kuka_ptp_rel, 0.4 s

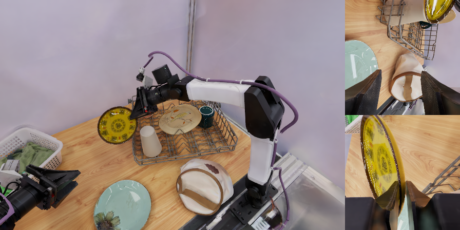R joints 16 104 86 -14 -33 32, 448 -68 220, 54 71 -46, 30 -67 -68, 7. L joints 6 76 48 -8 54 -42, 326 189 200, 56 -75 -35, -3 -44 90, 46. Camera -47 89 684, 60 -41 -68, -57 -82 0

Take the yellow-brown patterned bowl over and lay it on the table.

R: PTP_REL {A1 3.98, A2 -2.05, A3 -9.08, A4 10.62, A5 2.73, A6 11.52}
R: GRIP(0.0)
L: PTP_REL {A1 -2.80, A2 -0.43, A3 0.94, A4 4.76, A5 -4.02, A6 -5.91}
L: GRIP(46.2)
